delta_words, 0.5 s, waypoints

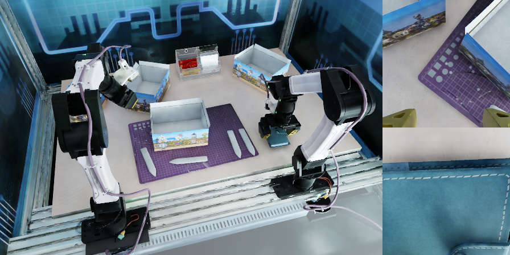R 315 833 739, 1 100 2, 98 -1 18, 83. L -227 677 765, 29 87 41, 81 1 -59, 47. Camera 856, 0 73 68, 100 1 0

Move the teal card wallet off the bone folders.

R down 14 near 4 tipnear 1 ccw 2 open 11 L right 0 close 1
